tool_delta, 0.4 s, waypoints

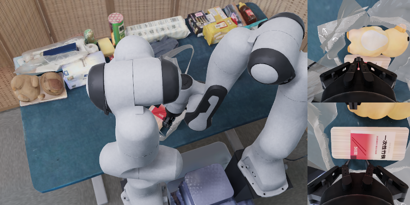R 76 1223 648, -9 99 5, 54 0 84, 50. L -42 1161 716, 14 98 -10, 54 1 84, 1. Camera 1254, 0 86 52, 100 0 0

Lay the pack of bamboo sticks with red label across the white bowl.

R499500499500501500500 L501502541500500500499
